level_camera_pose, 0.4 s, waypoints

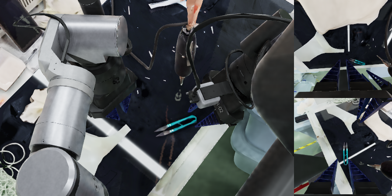R 108 881 298, -59 77 -24, -39 0 92, 37. L -59 860 302, 11 99 -10, 69 -1 72, 21. Camera 943, 0 93 36, 100 0 0
R527720325441577476461500592037 L485715325511599490569499572021

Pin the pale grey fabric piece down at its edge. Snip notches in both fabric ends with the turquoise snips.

R517732324440576476464501593036 L488731323511599490570499571021
